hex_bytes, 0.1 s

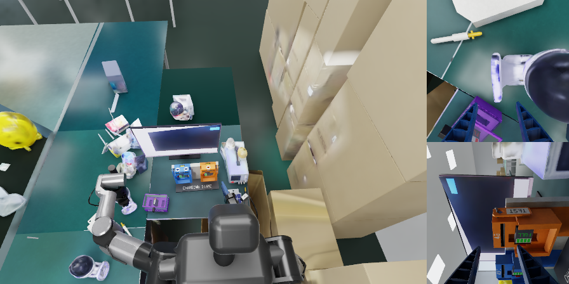R 51 1243 520, -36 -2 93, -1 100 2, 46. L -515 1294 439, -10 99 -8, -60 0 80, 46. Camera 1450, 0 83 55, 100 0 0

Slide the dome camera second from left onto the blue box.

8008008008008008008AC7F87F989E8008008008BC
